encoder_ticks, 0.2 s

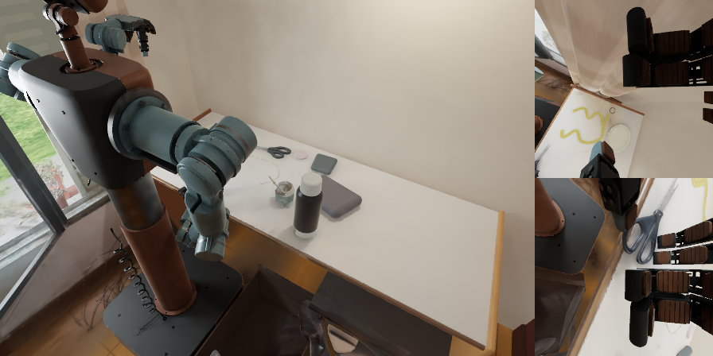R joints 102 -101 -28 24 -76 -80 -40, 265 -29 16, 10 2 -99, -99 4 -10, 48, tips -72 -72 109, -86 -136 118, -58 -138 114, -14 -82 62, 5 -92 53. L joints -132 -97 -75 129 -139 92 -1, 461 400 499, -3 1 -100, 68 74 -1, 147, tips -81 47 121, -118 210 87, -92 222 82, -12 82 61, 8 92 53. Camera -352 -734 928, 63 40 -67, 54 -84 0
3211,895,1731,2324,1178,1134,1588,48,-72,-72,109,-86,-136,118,-58,-138,114,-14,-82,62,5,-92,53,548,947,1192,3515,466,3090,2031,147,-81,47,121,-118,210,87,-92,222,82,-12,82,61,8,92,53

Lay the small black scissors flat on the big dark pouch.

3210,896,1732,2326,1178,1132,1588,61,-73,-69,111,-86,-136,118,-62,-146,116,-14,-82,62,5,-92,53,548,947,1192,3515,466,3090,2031,147,-81,47,121,-118,210,87,-92,222,82,-12,82,61,8,92,53
